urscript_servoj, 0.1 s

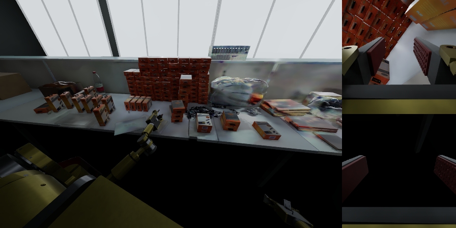R joints -102 90 -104 101 -19 -44 -158, 560 -431 -223, 74 -2 -67, -2 -100 0, 83. L joints -95 -94 111 -102 59 42 0, 704 439 95, 96 24 -12, 5 -60 -80, 40. Torso joints 54. Base. Head 25 33. Camera 50 25 587, 76 36 -55, 42 -91 -1
servoj([-1.7791, 1.5710, -1.8199, 1.7694, -0.3369, -0.7695, -2.7527]) # right
rq_move(0) # right
servoj([-1.6543, -1.6490, 1.9397, -1.7792, 1.0369, 0.7413, 0.0055]) # left
rq_move(132) # left
set_torso([0.054])
set_base([0.000, 0.000, 0.0000])
set_head([0.4365, 0.5746])

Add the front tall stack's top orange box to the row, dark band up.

servoj([-1.6181, -1.6958, 2.0514, -1.7567, 1.2123, 0.7573, 0.1568]) # left
rq_move(134) # left
set_base([0.000, 0.000, 0.0005])
set_head([0.4351, 0.5744])
